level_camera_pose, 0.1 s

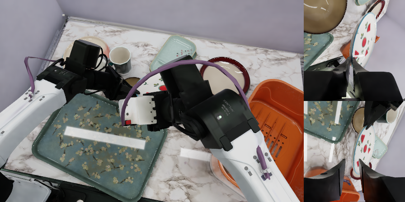R 30 496 173, -46 84 29, -13 -39 91, 34. L -60 573 254, 71 68 20, 48 -67 57, 7. Camera 751, -1 93 36, 100 1 0
R508624293454584529487461591034 L485643314571568520548433557007

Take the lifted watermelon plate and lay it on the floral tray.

R511624293459586529488463592036 L486639312575563518546430554000
